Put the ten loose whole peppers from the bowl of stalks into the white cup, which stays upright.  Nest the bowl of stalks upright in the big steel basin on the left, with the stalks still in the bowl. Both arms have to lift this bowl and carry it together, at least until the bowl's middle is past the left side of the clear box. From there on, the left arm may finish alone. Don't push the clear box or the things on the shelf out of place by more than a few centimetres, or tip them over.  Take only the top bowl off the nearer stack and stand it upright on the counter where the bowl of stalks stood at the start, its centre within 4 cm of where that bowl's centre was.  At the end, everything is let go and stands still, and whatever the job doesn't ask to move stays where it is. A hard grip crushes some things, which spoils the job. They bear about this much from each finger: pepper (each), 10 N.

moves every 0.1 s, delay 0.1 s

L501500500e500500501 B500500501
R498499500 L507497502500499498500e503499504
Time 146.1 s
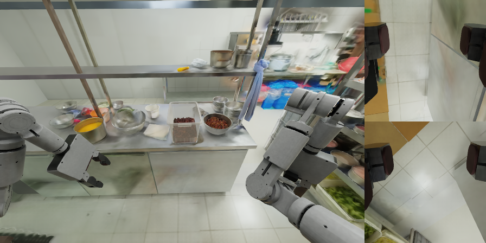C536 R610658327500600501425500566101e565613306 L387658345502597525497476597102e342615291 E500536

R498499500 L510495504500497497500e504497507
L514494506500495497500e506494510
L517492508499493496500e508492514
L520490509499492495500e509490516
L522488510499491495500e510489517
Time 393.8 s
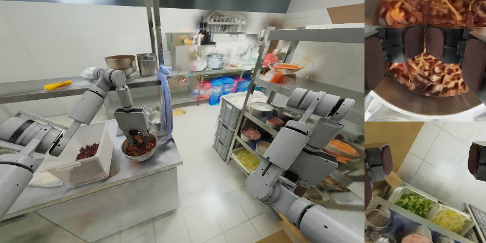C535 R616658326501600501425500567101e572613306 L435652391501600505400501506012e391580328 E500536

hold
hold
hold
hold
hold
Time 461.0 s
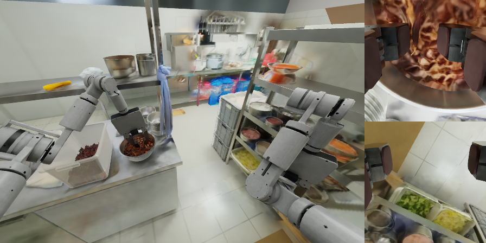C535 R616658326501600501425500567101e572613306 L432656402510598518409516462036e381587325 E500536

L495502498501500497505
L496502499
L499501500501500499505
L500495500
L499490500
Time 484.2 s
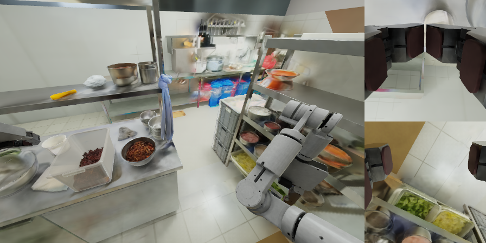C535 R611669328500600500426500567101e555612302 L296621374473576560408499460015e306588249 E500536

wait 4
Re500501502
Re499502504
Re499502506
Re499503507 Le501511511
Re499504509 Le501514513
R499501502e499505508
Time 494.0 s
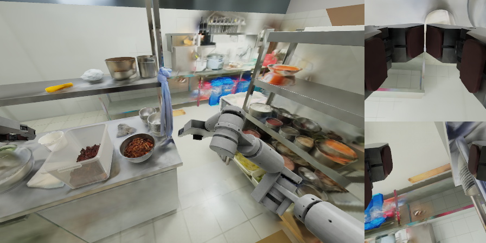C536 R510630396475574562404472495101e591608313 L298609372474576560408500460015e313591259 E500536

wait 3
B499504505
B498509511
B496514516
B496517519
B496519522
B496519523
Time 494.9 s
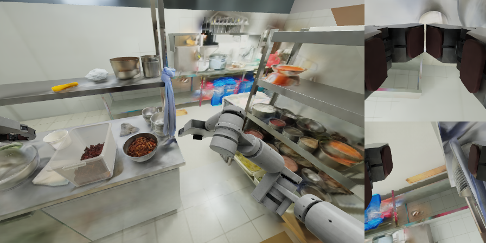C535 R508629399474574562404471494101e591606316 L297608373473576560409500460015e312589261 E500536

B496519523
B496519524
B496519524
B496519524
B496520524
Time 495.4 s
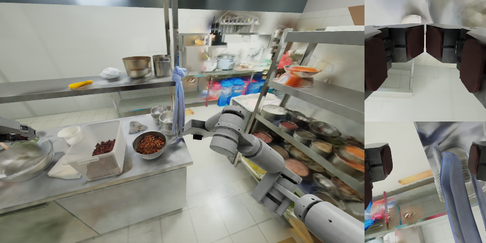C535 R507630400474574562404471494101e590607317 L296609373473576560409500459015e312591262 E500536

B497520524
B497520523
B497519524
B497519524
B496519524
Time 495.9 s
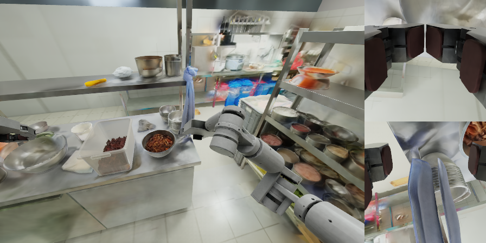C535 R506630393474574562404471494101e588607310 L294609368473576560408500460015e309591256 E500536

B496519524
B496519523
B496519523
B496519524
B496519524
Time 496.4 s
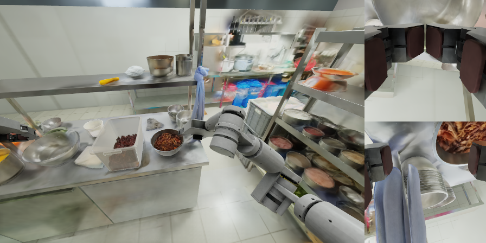C535 R509630392474574562404471494101e592607309 L298609364473576560409500459015e314591252 E500536

B495519524
B496514518
B497509512
B498505508
hold
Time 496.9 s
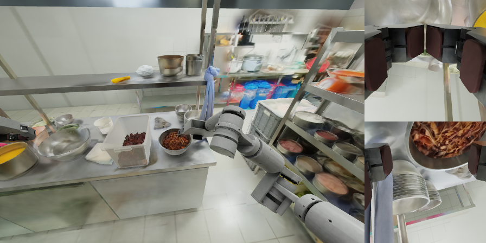C535 R511631398474574562404471495101e593608314 L299610372473576560408500460015e314592260 E500536

hold
hold
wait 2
Le494491491
Le487482481
L497499498e485477478
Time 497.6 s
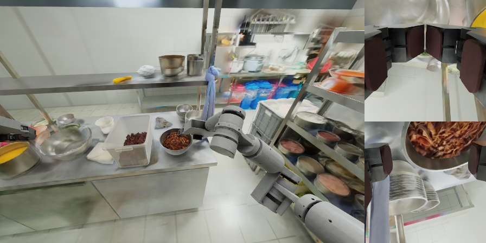C535 R511631398475574562404471495101e593608314 L300610373474576560408499460015e313589259 E500536

L498499498e488476476
L498494499502499498500e491475473
L500494497502499496500e493479474
L502495498503499496500e495481474
R499503500 L504499500503499496500e497479470
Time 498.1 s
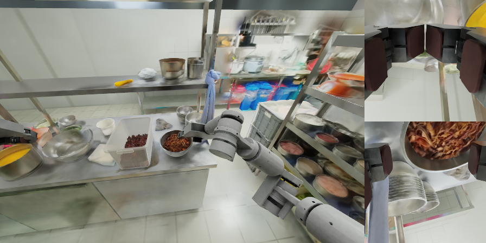C535 R505634400474574561404471495101e589609314 L292613374472576559408497460015e304583253 E500536

R500504499 L503505498501500497500e498475469
R500505499 L503507499e499475472
R500506499 L502507498e499483481
R500507499 L502505501
R500508500 L501504505
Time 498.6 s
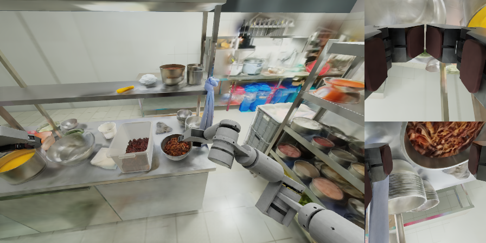C535 R506645396474575561404471495101e592616308 L294624368473576559408499460015e304587240 E500536

R499508500 L501504505
R499506500 L500503503
R500503500 L500502501
hold
hold
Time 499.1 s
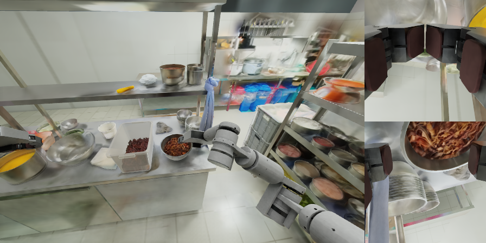C535 R506646395474574561404471495101e593617307 L294625369473576560408500460015e304587239 E500536

hold
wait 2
Re509491507
Re519481514
R502499502e522476516
R502500501
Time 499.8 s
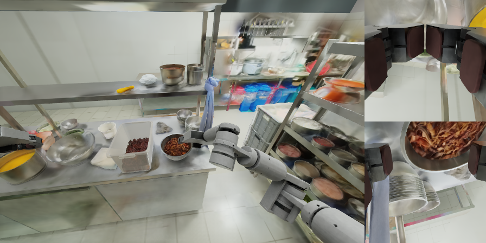C535 R506647396474574562404471495101e596614309 L294625370473576560408500460015e304587239 E500536

hold
R499502498
R500502499
hold
hold
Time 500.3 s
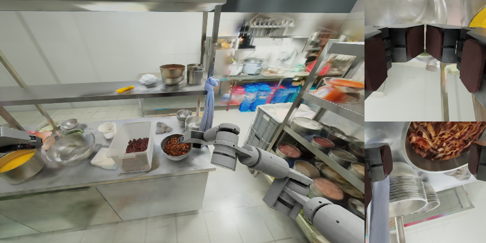C535 R506647396474574562404471495101e599611311 L294625369473576560408500460015e304587239 E500536

hold
hold
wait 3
Le501501501
Le500491495
Le500483490
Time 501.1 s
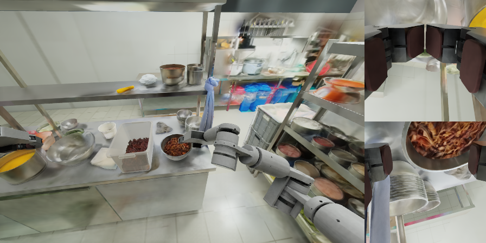C535 R506647396474574562404471495101e600610312 L294625370474575560408500460015e304586239 E500536

Le500488494
hold
R499502500 L500502501
R499504500 L501504501
R500503500 L500503500
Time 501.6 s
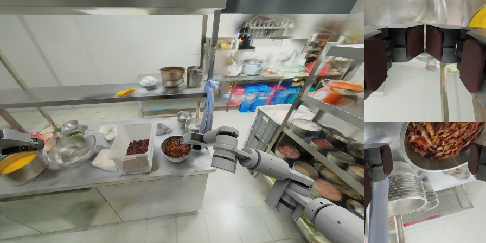C535 R509652394474574562404471495101e604615309 L298631369474576560408500460015e307589236 E500536

L500502500
hold
hold
hold
hold
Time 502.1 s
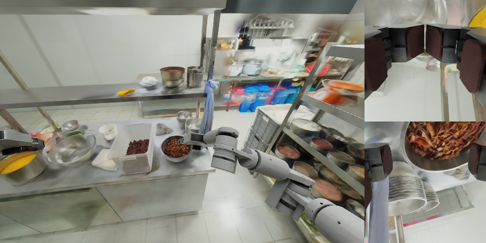C535 R510653394474574562404471495101e604615308 L298632369474576560408500460015e307589237 E500536

hold
L505501504e500500506
L520503516500500497500e501502520
L540504532501500495500e504503539
L559504545501501493500e509504555
L577506550500502492500e515504567
L589503552500501492500e522501574
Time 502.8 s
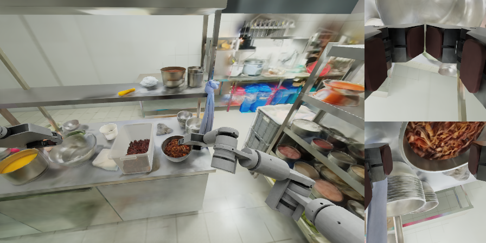C535 R510653394474574562404471495101e604615308 L317634383480577560409508460015e310591253 E500536

L597499551501501493500e530498577
L600496545501502494500e537496574
L599494536500502495500e541493569
L592493528500501496500e543491560
L579492521501501497500e539491548
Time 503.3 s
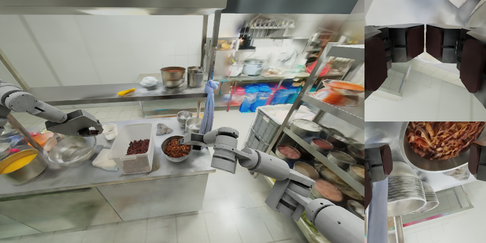C535 R510653394474574562404471495101e604615308 L366634405490579561410520460015e326590289 E500536

L560493513e531493534
L536495506e520496520
L514498502e508498507
L503500501
hold
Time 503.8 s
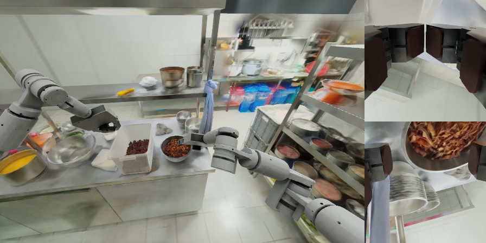C535 R510653394474574562404471495101e604615308 L387631409492578561410522461015e339587303 E500536

hold
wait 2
L507499500501500499500e503500502
L525499501500499498500e513498511
L548499502500499498500e529494524
L570497501500499497500e544491532
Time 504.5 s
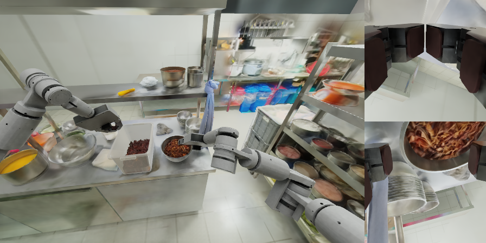C535 R509653394474574562404471495101e604615308 L393631410492578562412524459015e343586307 E500536

L586495497500499497500e557489536
L596494491501499497500e568486535
L600493484502498498500e574485531
L598493477503498498500e578485524
L593493473504499498500e576486516
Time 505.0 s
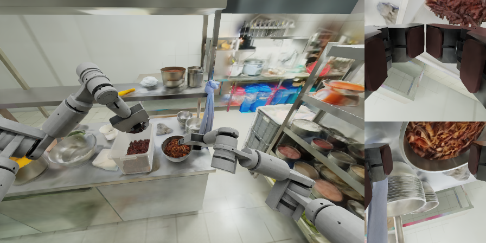C535 R510653394474574562404471495101e604615308 L439629405494578563416530455015e374580323 E500536

L581494470504499499500e570488509
L566495471504499499500e561490503
L550496476503499499500e546493500
L529498485e528495499
L512499494e510498499
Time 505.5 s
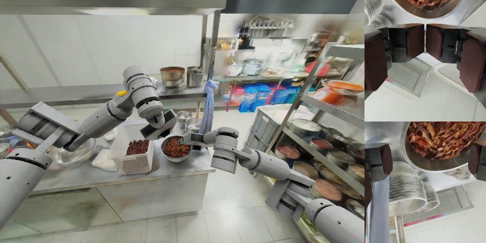C535 R510653394474574562404471495101e604615308 L473626392494574567418535455015e404575326 E500536

L502499499
hold
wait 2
L500505501501499500500e501507499
L499519504501497499500e504522497
L498537505500495499500e508540493
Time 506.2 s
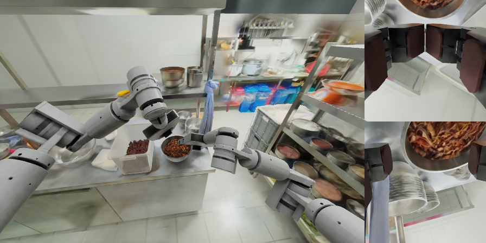C535 R510653394474574562404471495101e604615308 L474627392493573568419536454015e407578325 E500536

L496552504499493499500e512553487
L494560499499492499500e514560481
L491562493499491500500e515560476
L490557489499492501500e515554474
L492546488499493501500e512542476
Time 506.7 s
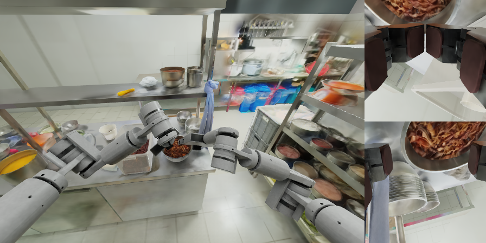C535 R510653394474574562404471495101e604615308 L470653393484572567426536443015e412603318 E500535

L495529490499496501500e508525484
L498512495e503510494
L500502499
hold
hold
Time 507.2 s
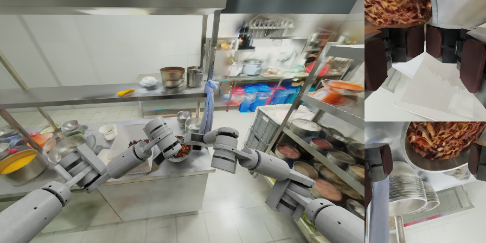C535 R510653394474574562404471495101e604616308 L468664390479573565429535439015e415614312 E500535

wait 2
R504508512500505503500e498508495
R516526532499513507500e495523484
R521535533498514506500e494526481
R512522514498507503500e496513490
R502506501
hold
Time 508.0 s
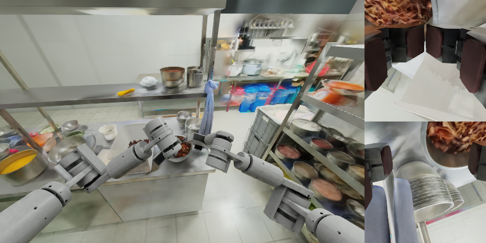C535 R517663405479574565407465510101e603623303 L468664390479573565429535439015e415614312 E500535

hold
hold
R499501500500500500460 L499503501500500500527
R499503499500500500460 L498505501500500500527
R499504498500500500493 L498506501499500500510
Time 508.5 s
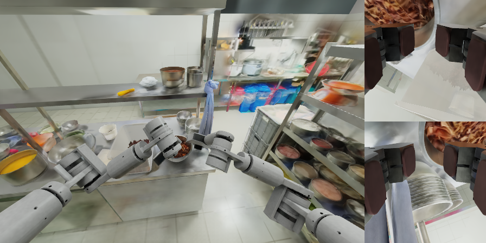C535 R516663405479573565407465510054e603623303 L468664390480573566429535439038e415614312 E500535

R499504497500500500478 L499506501
R499504497500500500506 L498506502
R498504498 L498506502500500500506
R498508501 L498509503
R498511504500500500512e496506495 L497512505
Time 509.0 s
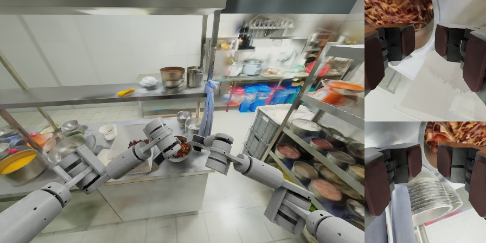C535 R515665404478573564407464510037e602624302 L468667391480573565429535439038e414615311 E500535

R499513506e496506495 L497513506
R498513505 L497511505
R498512505500500499508 L498511505
R498512505 L498513506
R498513506500500500507 L498513506e499510493
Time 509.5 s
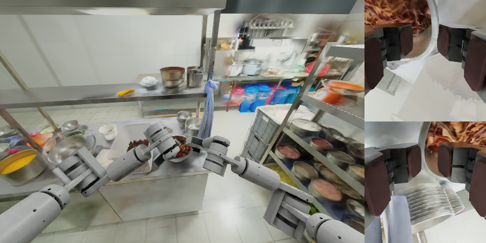C535 R514671407479573565407464510037e602626300 L467673394480573565428535440039e413617310 E500535

R499508504 L498508504500499500505e501508494
R500504502 L499505501
R499502502500500500490 L499503502500500500478
R499502502500500500477 L500503502500500500484
R498503503 L500503503
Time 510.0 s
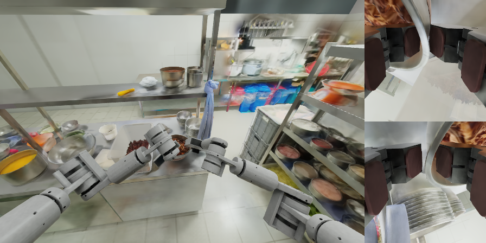C535 R513674408478573565407464510020e601627299 L466677396480573565428534439018e412620308 E500535

R498504503 L499504504
R498505505500500500494 L499505505500500500490
R497507506500500500490 L498507506500500500488
R498506505 L498506506
R498505504500501501506 L498505505e500506495
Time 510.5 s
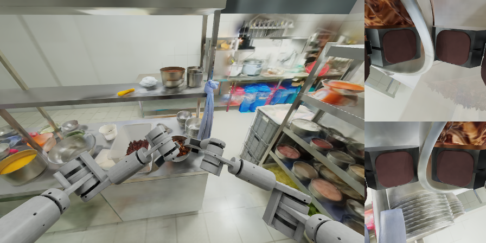C535 R513677411479573565407465509003e600627299 L466680398480573565428534439002e412621307 E500535

R498504503 L498503503500500500507e501506495
R499502501 L500502501
R500499500e502495504 L500499501
R500497500e502495504 L500497500
R500493501 L500494500
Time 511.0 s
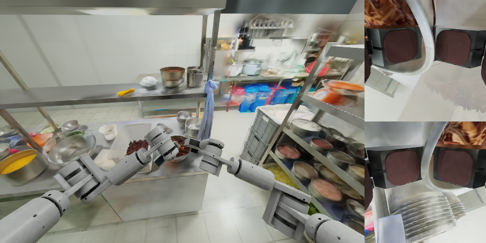C535 R513678412479573565407464510004e600626300 L465681399480573565428534439004e412622306 E500535

R500490500 L500490500
R500487500 L500487501
R499485500 L500486501
R499484501 L500485501
R500491501 L500490500
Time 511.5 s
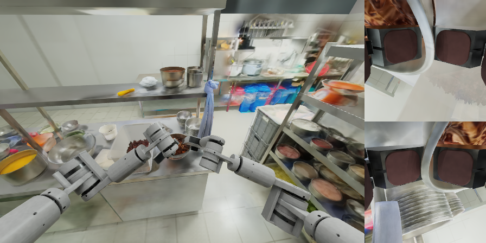C535 R512673412479573565407465510004e600624302 L465676400479573565428534439004e413620308 E500535

R500497500 L500497500
hold
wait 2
R502496496 L503496497
R506493493 L506492493
R507491492 L509491492
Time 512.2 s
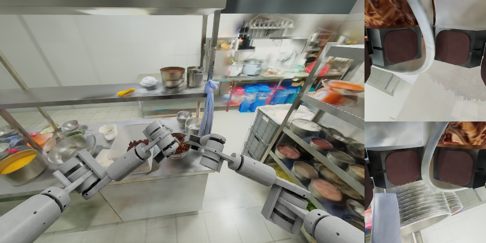C535 R513670411479573565407465510004e600623302 L465673399479573565428533439004e414619309 E500535

R508491491 L509491492
R508491491 L509491491
R507492492 L508491492
R507491492 L508491492
R507491492 L508491492
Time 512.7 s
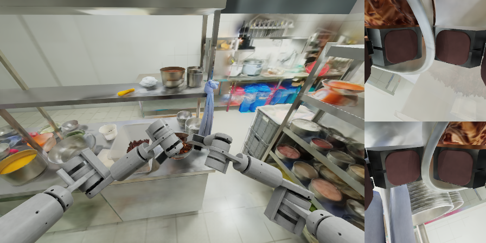C535 R517665407479573565407465510004e603624302 L469669394479573565429533439004e418617309 E500535

R504494495e499503497 L506494495
R503493496e497502498 L504492497e501492505
R504491494 L505489496e501489507
R505488494 L505486497
R505487494500501500500 L505487496
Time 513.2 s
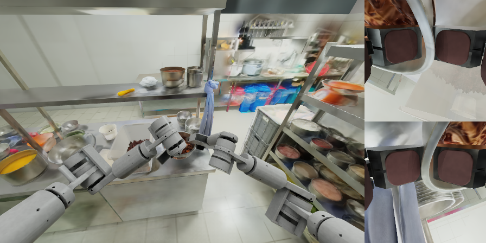C535 R519662404479573565407464510004e604625301 L472665391479574564428533439004e420613311 E500535

R505487495 L505487496500501499500
R505487495 L506487496
R504487494e494501499 L506487496
R504488495e492502498 L505488496
R501489495500501500500 L503488498501501500500
